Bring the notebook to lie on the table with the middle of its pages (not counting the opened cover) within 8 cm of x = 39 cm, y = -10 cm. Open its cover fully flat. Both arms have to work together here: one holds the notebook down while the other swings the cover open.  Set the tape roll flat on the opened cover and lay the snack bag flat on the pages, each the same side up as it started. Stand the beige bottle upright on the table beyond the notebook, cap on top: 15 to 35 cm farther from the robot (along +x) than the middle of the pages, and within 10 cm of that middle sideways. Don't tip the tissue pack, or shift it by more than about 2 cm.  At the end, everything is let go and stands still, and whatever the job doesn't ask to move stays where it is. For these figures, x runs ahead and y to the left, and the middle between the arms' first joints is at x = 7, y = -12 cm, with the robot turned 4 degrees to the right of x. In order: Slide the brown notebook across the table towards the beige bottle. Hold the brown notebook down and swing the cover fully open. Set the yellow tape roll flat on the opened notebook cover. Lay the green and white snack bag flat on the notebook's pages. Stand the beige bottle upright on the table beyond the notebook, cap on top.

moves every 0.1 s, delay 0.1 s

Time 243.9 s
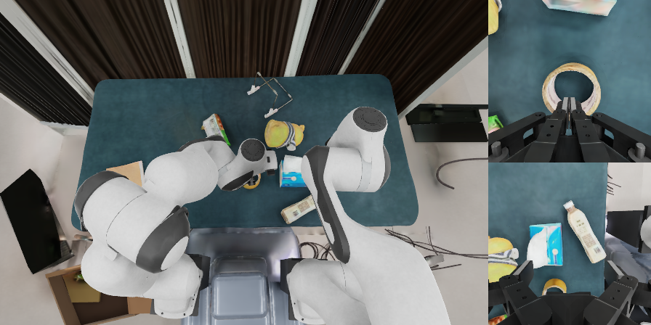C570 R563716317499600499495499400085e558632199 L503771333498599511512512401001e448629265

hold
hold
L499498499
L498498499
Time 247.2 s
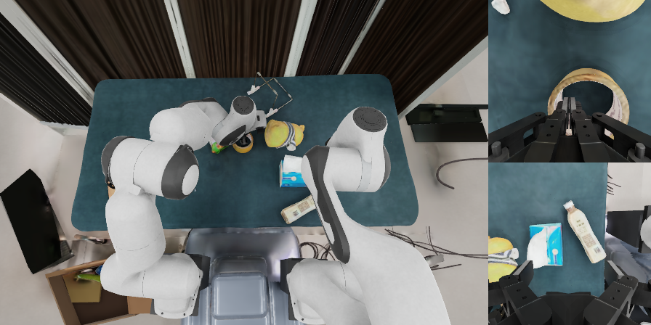C570 R563716317499600499495499400085e558632199 L495782380498599515515515402001e446647296

L504453487497502500499
L487459482496502501540
L469470477496501501540
L454486472496501502540
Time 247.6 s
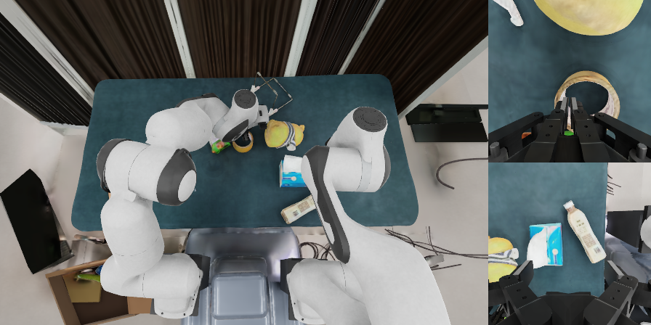C570 R563716317499600499495499400085e558632199 L496774379498599515514515402009e446644292

L459496474496501501540
L460499474496501500540
L462499475497501499540
L459498474497501499540
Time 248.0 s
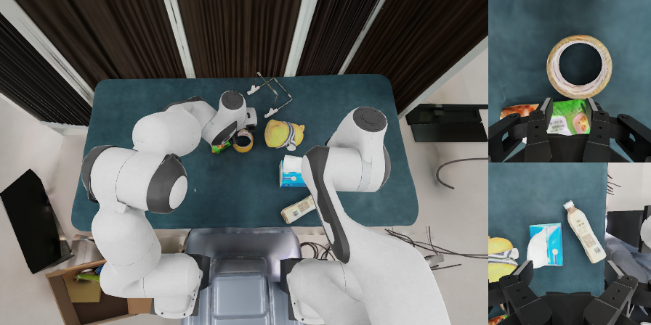C570 R563716317499600499495499400085e558632199 L482773374495599512515512402050e441639286

L468497478498501499535
L466496478498501499525
L464496478499501499516
L459497476499501499507
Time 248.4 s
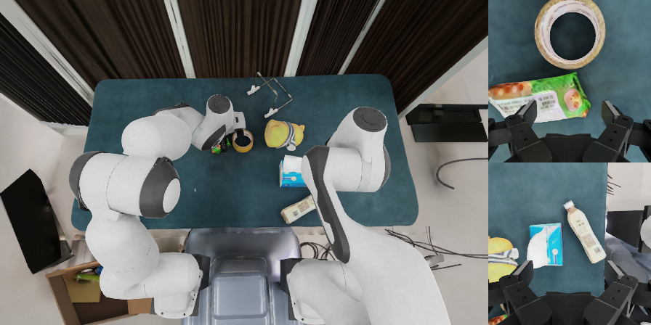C570 R563716317499600499495499400085e558632199 L473773369495599510516511402081e439636283

L466497480
L464497479499501500500
L462497479498501500500
L458497477
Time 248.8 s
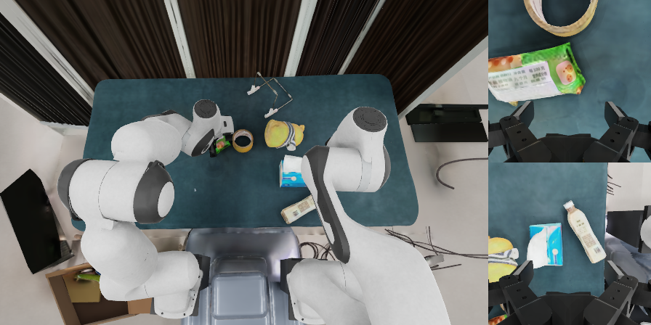C570 R563716317499600499495499400085e558632199 L461774364494599509517509402084e436634279

L467497481
L465498480499500499500
L463498479
L459498477
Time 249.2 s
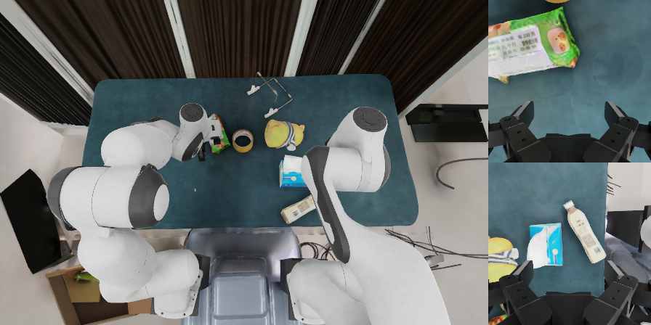C570 R563716317499600499495499400085e558632199 L451774360493600507518508402084e434632276

L467498481
L465498480499501500500
L464498479
L459498478499501500500
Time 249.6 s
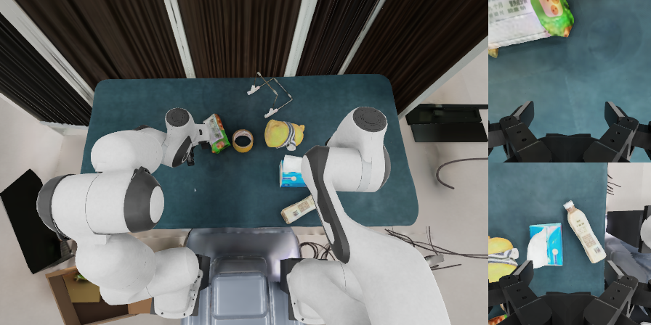C570 R563716317499600499495499400085e558632199 L439775355492600506519507402084e432630272

L467498482
L465498481499500499500
L464499480
L460499478499500500500
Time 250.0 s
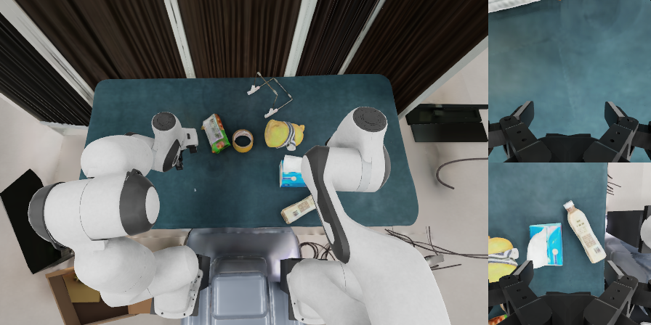C570 R563716317499600499495499400085e558632199 L429775351492600505520506402084e431629270

L468499482
L467499481
L465499481
L459500479499501500500
